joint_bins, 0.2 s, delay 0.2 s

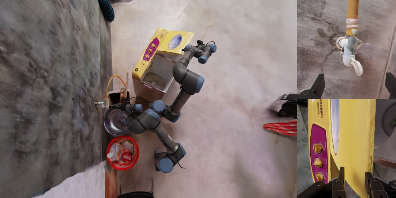R joints -217 -119 -88 -67 139 -6, -327 -804 969, 63 -41 -66, -55 36 -75, 30. L joints -145 -150 -98 49 131 60, 464 -324 839, 95 -20 -24, -29 -24 -93, 88. Camera 116 -1 2259, -2 -25 -97, -100 10 0

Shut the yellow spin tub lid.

126 123 127 129 132 123 88 128 128 128 128 128 128 255
